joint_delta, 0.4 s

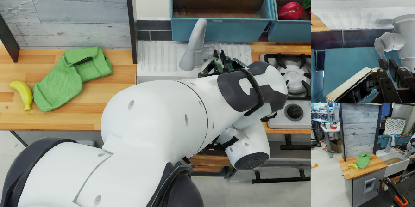R joints -21 80 -16 -68 137 130 -141, 742 -360 85, 93 6 -37, -6 100 2, 11. Camera 230 -196 922, 41 0 -91, 0 -100 0

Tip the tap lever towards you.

R504493496476510496481490
